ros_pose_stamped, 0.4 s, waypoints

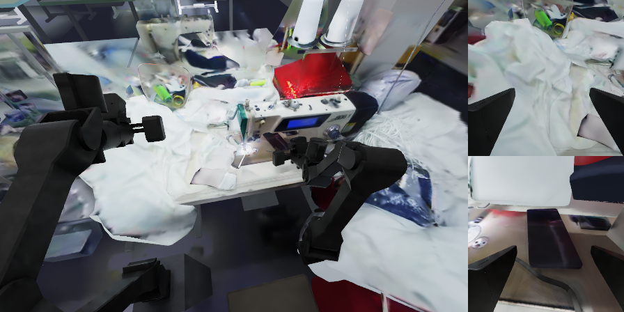R 398 -295 35, 91 10 -40, 11 -99 0, 86. L 354 224 276, 75 -1 -66, -2 -100 0, 86. Camera -33 17 624, 58 -11 -81, -19 -98 0
right_pose: {position: {x: 0.3982, y: -0.2946, z: 0.0347}, orientation: {x: -0.837, y: -0.048, z: -0.545, w: 0.031}}
right_gripper: {position: 0.0860}
left_pose: {position: {x: 0.3542, y: 0.2241, z: 0.2763}, orientation: {x: 0.911, y: -0.007, z: 0.412, w: 0.004}}
left_gripper: {position: 0.0860}

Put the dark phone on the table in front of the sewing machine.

right_pose: {position: {x: 0.4329, y: -0.2927, z: 0.0118}, orientation: {x: -0.836, y: -0.044, z: -0.547, w: 0.028}}
right_gripper: {position: 0.0859}
left_pose: {position: {x: 0.3542, y: 0.2240, z: 0.2764}, orientation: {x: 0.911, y: -0.007, z: 0.412, w: 0.004}}
